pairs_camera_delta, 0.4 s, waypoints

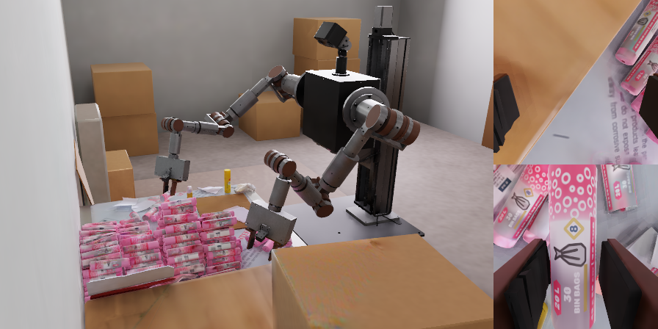R -329 116 1942, -13 99 7, -89 -15 42, 28. L 45 273 1454, -28 93 25, -82 -36 44, 72. Camera 869, 0 -94 -34

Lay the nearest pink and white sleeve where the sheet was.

R: position x=+36 y=-51 z=-19 rotation rx=-0.2 ry=-24.6 rz=-8.5 grip=-1
